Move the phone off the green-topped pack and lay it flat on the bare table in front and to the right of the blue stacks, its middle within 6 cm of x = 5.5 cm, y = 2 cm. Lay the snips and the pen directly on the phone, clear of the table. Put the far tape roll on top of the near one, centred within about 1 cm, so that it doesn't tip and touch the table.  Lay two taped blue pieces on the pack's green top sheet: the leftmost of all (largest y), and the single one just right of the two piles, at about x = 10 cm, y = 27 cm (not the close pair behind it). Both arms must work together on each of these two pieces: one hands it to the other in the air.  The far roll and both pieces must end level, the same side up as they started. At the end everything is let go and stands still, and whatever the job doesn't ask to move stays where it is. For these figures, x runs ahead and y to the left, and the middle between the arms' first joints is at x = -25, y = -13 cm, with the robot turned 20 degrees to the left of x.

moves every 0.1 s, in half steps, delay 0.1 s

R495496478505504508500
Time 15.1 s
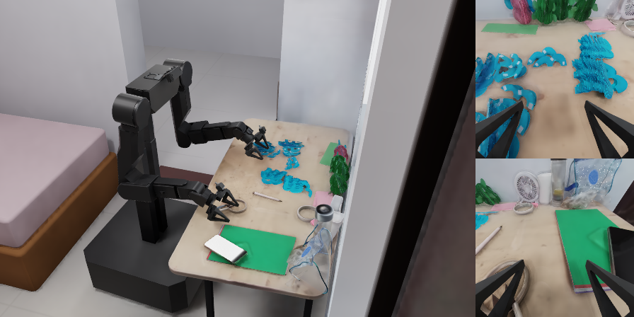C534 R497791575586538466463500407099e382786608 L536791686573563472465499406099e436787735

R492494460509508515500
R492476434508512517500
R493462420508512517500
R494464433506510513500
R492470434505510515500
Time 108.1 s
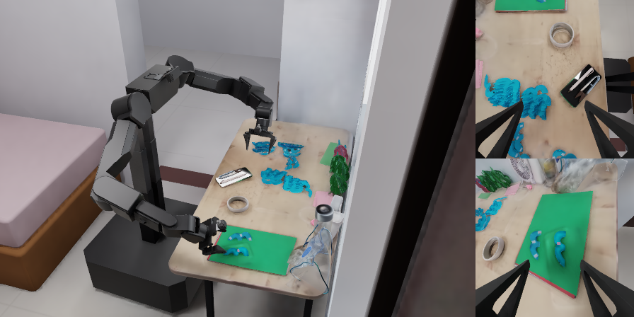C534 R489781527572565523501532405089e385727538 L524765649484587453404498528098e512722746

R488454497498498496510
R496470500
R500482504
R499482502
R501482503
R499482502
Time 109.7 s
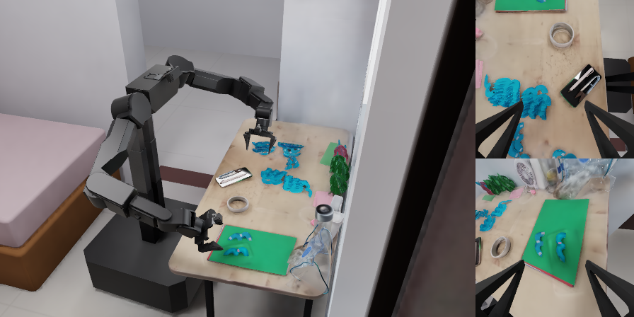C534 R487776527573565523502531405099e381723537 L524765649484587453404498528098e512722746

hold
hold
hold
hold
hold
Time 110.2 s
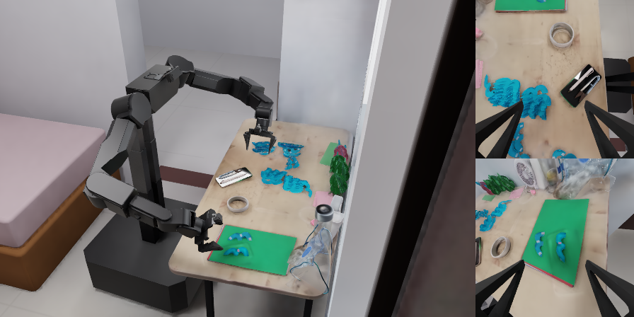C534 R487776527573565523502531405099e381723537 L524765649484587453404498528098e512722746

hold
hold
hold
hold
hold
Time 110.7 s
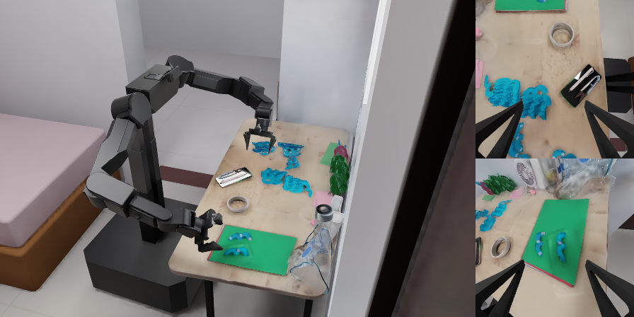C534 R487776527573565523502531405099e381723537 L524765649484587453404498528098e512722746

done
